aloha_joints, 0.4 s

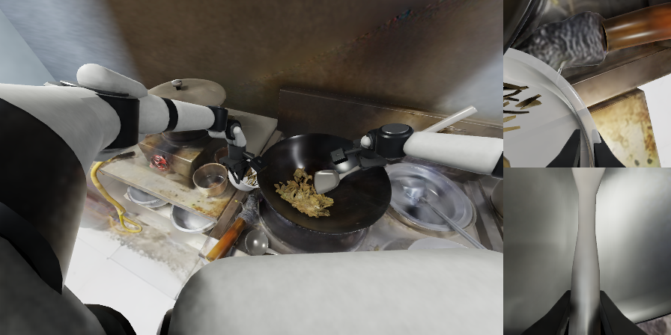R joints -40 66 -55 -115 -33 46 -66, 499 -329 201, 20 -29 -94, 98 -3 22, 15. L joints -72 20 -88 -60 5 -13 -76, 479 103 175, -34 3 -94, -69 67 27, 7. Torso joints 689. Base. Camera 65 55 678, 68 0 -73, -3 -100 -3
[-1.254, 0.357, -1.545, -1.055, 0.083, -0.229, -1.327, 0.08, -0.698, 1.148, -0.966, -2.001, -0.577, 0.795, -1.149, 0.17, 0.689, 0.000, 0.000, 0.000]

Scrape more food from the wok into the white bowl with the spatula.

[-1.254, 0.357, -1.545, -1.056, 0.083, -0.229, -1.327, 0.00, -0.692, 1.147, -0.966, -1.999, -0.577, 0.798, -1.143, 0.00, 0.689, 0.000, 0.000, 0.000]
